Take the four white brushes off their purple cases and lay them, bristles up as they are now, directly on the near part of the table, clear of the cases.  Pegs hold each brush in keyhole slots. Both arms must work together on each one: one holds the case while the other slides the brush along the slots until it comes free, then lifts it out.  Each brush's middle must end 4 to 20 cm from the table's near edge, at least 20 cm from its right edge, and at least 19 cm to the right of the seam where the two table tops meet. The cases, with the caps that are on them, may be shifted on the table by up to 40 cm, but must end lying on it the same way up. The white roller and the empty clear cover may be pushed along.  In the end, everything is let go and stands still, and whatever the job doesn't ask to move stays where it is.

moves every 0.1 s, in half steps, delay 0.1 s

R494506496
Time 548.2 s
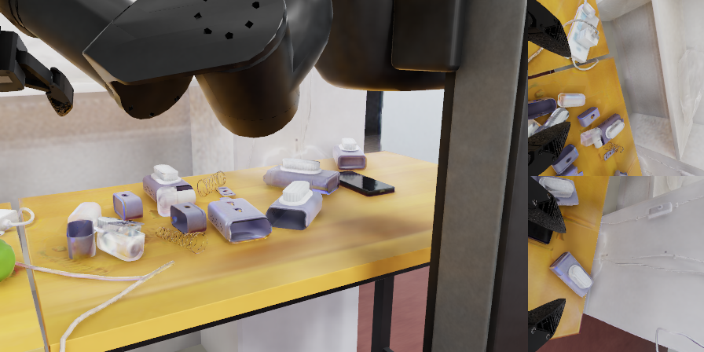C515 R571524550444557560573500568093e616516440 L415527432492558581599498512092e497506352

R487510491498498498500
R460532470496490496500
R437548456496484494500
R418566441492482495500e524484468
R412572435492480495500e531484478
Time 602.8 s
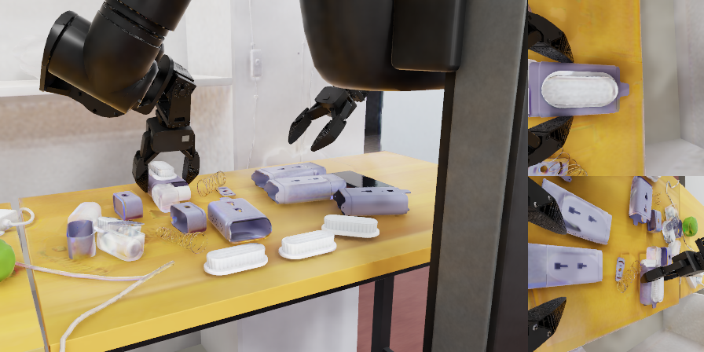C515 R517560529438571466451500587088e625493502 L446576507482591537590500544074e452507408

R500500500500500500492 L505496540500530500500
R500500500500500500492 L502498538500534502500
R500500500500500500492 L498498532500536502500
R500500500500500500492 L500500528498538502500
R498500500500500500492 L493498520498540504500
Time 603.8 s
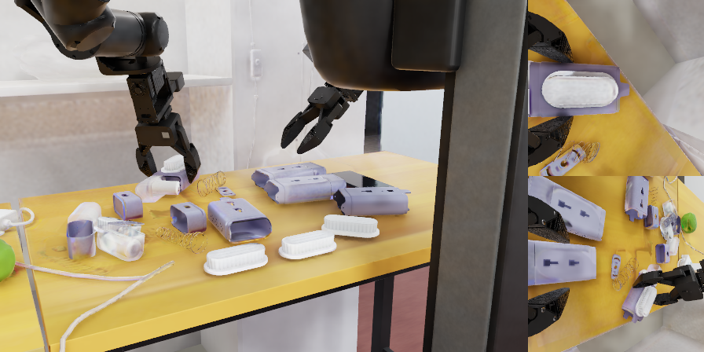C515 R510560528438571467453500588066e620495502 L449576521512591540597499475074e437488422

R373496464500506502500 L481504483498552502500
R373496464500504502500 L481504479498554502500
R375498464500504500500 L476504473498554504500
R376496468500506500500e393522483 L476504467498556502500
R374496468500506502500e388516479 L474506464498558502500e496494494
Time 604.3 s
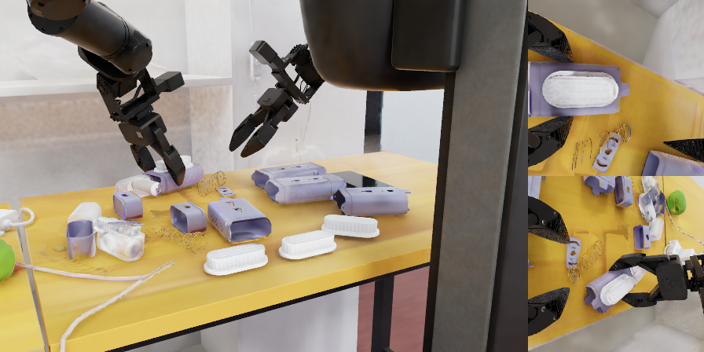C515 R480560520436571471458500591065e597501502 L447575517529591530572499431074e432479423

R373498464498508502500 L467506460500558502500e500502498
R386500471500506500500 L476508465500546500500
R394498471500504500500 L478510469498534500500
R431500482 L489506487500518500500
R463500488 L496504498
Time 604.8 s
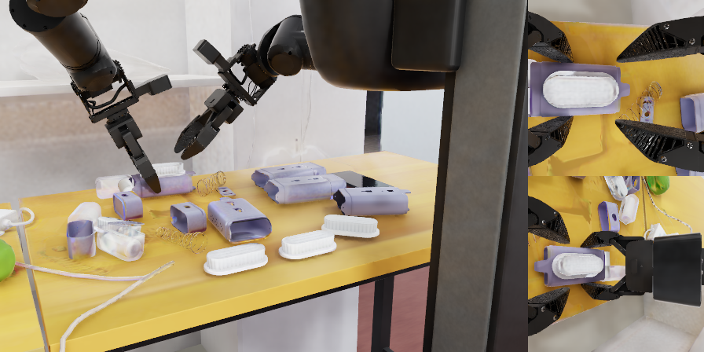C515 R451559512434570474463500593065e572501498 L441576509538591515537500407074e431478423

R490504501e491488511
R496500498e501490510
hold
hold
hold
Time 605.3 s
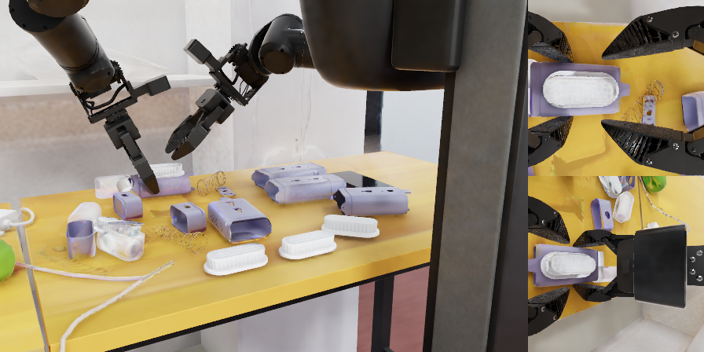C515 R448559512434570474464500593065e569499498 L441577509538591515536500407074e431478424

hold
R496508500500502500487 L500500500500500500490
R492514499500502500487
R488520493500500500490
R483524489e480488503
R485524491500498498491e482484507
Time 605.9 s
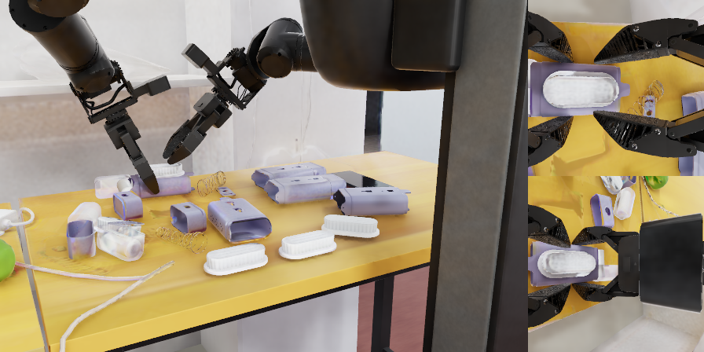C515 R446562511433570475464500593053e567499497 L441577509538591515536500407074e431478424

R490518497500498498491
R492512497500498500493
R494510494
R496504496500500500468
R496500496500500500469e499488512
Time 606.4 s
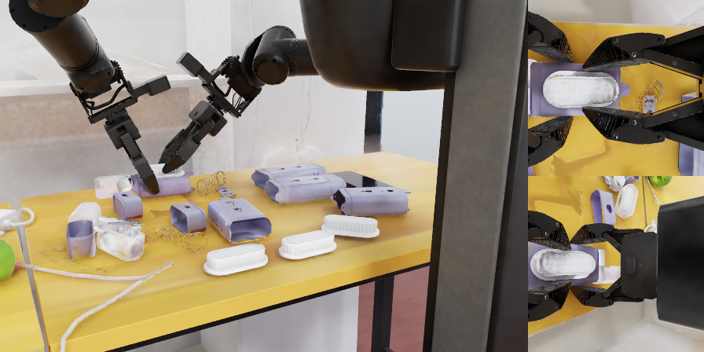C515 R444566511434571474463500593041e564497498 L441577509538591515536500407074e431478424

R498500498500500500477e501488514
R500500500502498500487
R500500500500500500487
R500500500500500500487
hold
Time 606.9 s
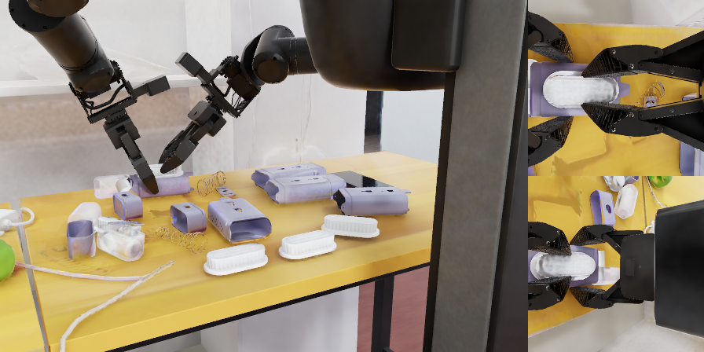C515 R444566510434571474463500593028e564496499 L440577510538591515537500407074e431478424

R502500502
R506500504
R512500505
R514500505
R512502505 L496500498
R508502505e509490515 L494502496
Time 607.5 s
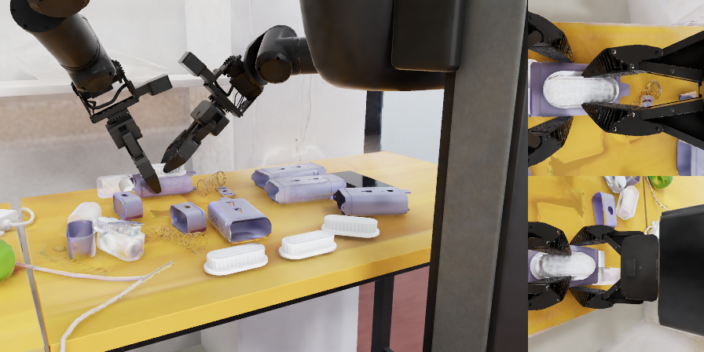C515 R446566511434571474463500593028e566496500 L442576510539591515536500407074e432478424

R506500504e507486518 L492502497
R506498506 L492502499
R504498506 L492502499
R504498506 L492502499
R502498504 L492502499
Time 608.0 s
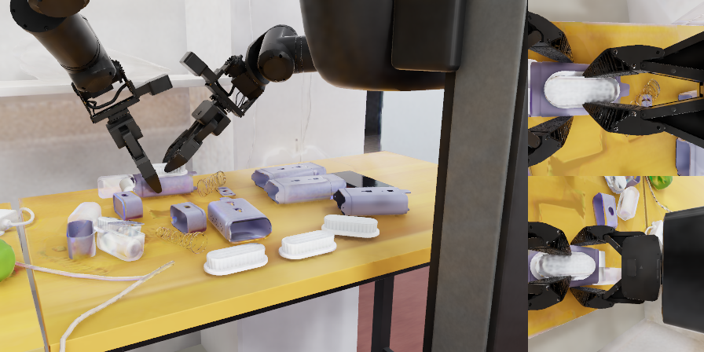C515 R446565511434571474463500593028e567495502 L442576510539591515536500407074e432478424

R502498504 L494502498
L504500500
L508498501
L508498501
L506498502
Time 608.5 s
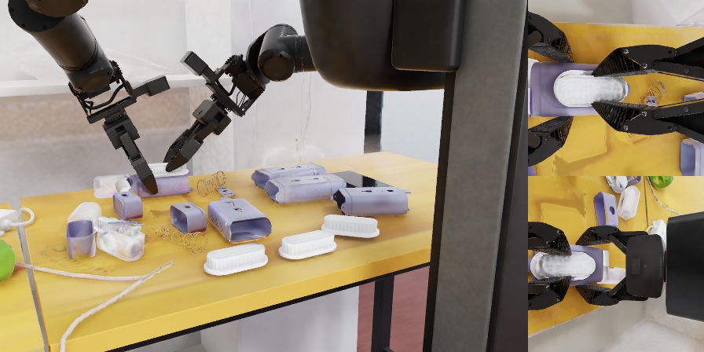C515 R447565511434571474463500593028e567494502 L440577509538591515537500407074e431478424

L504500502
hold
hold
hold
R500500498
R500500496
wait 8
R502498502
R502496502
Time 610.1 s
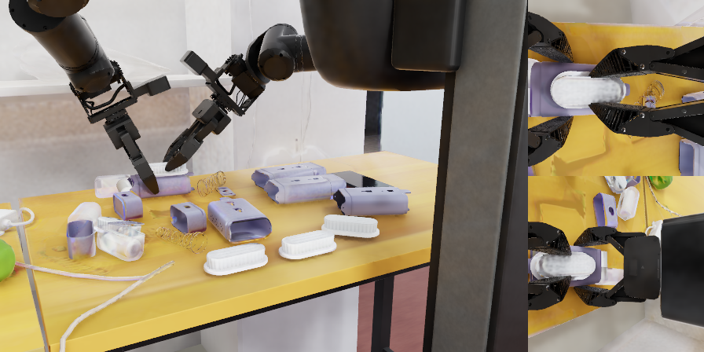C515 R446565511434571474463500593028e567494502 L441577509538591515536500407074e431478424

R502494500
R500490500
R498490500
R498492502
R498494502e501488512
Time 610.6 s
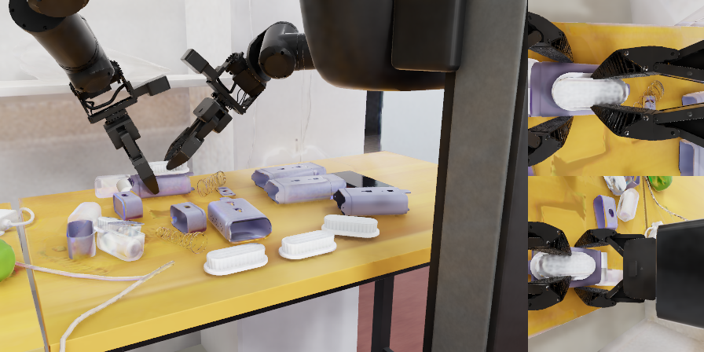C515 R447564511435571474463500593028e568494503 L441577509538591515536500407074e431478424

R498496504e501488512
R500498506
R500498504
hold
hold
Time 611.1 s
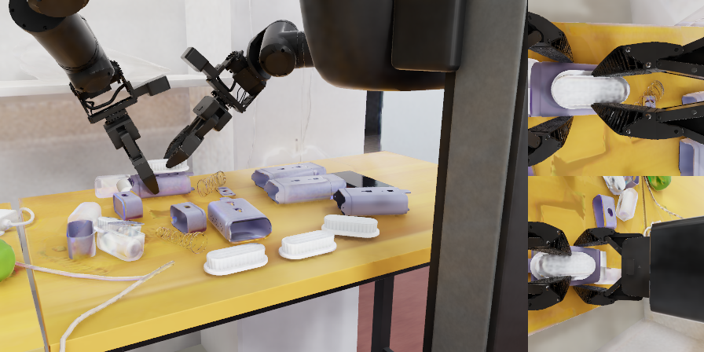C515 R447563511434571474463500593028e568493504 L441577509538591515536500407074e431478424

hold
hold
hold
hold
hold
R500492500 L500500500500500500519
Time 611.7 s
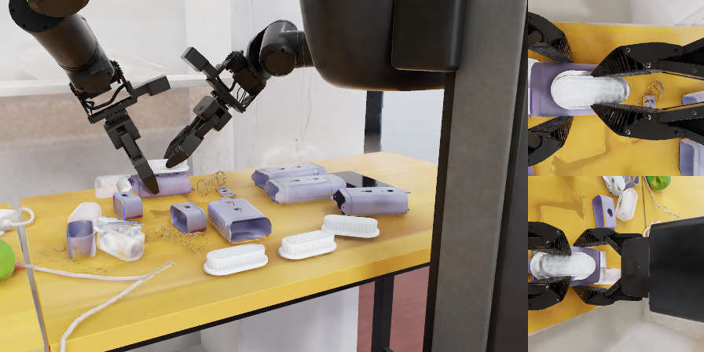C515 R447563511434571474463500593028e568493505 L441577509538591515536500407074e431478424

R500486500 L500500500500500500519
R516470495 L498490498500500500516
R532456492 L496482498500500500508
R567464484500502502490 L488450497
R598482472 L482422499
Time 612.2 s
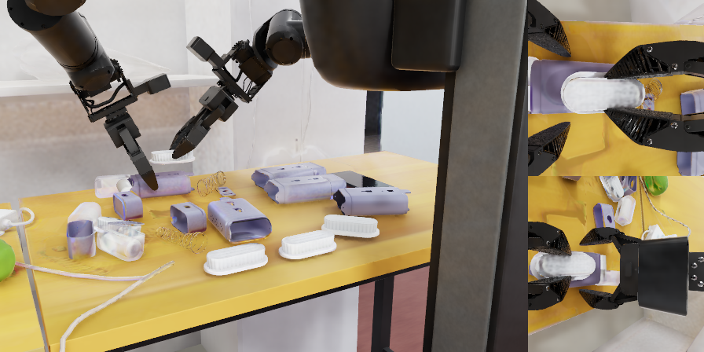C515 R452557510434571475464500593028e576493507 L441575508539591514536499407093e430477423

R620498460498502500490 L480418503
R620500458498504500490 L484430503
R619498454 L490460503
R619500452500502500490 L492480504
R619500450500504500490 L496492502
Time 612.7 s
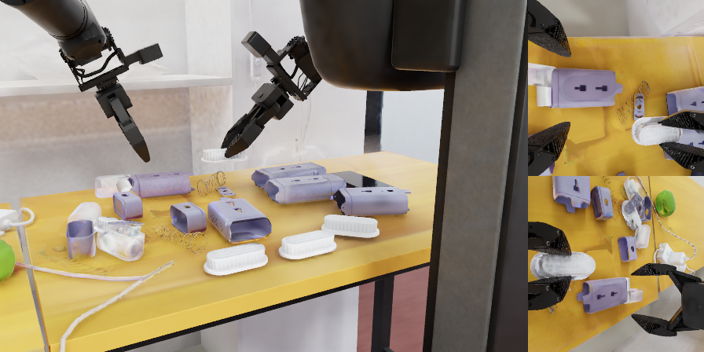C515 R482556502433571477467499594028e606495507 L438561508539591515536500407093e426471418

R619500446 L496494502
R619502444498502500490 L496494502
R617502445e615464451 L496494502
R617502441498504498490e611452449 L496496502
R616502437
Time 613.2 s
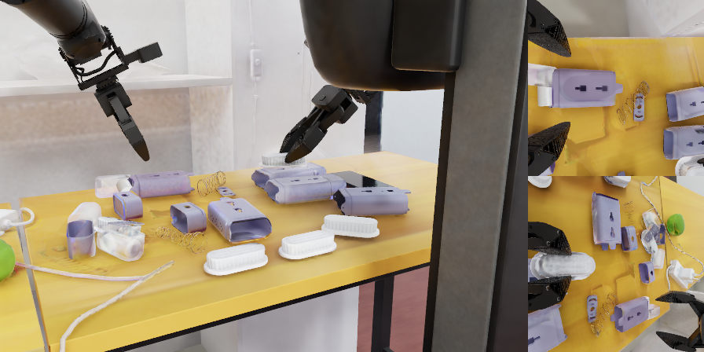C515 R511556490432571479470499595028e636487499 L438560508539591515536500407093e426470418

R616502433498502498490
R618506432498504498490
R616514427
R619528422498502496490
R619548418496502496490
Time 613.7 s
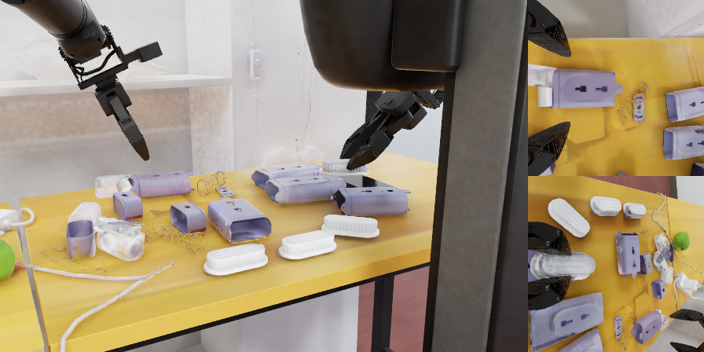C515 R539556475430570482473498596028e656464492 L438560508539591515536500407093e426470418

R619564414496502494490
R613570421496504494490
R601564423496504496490
R571552447
R540540467
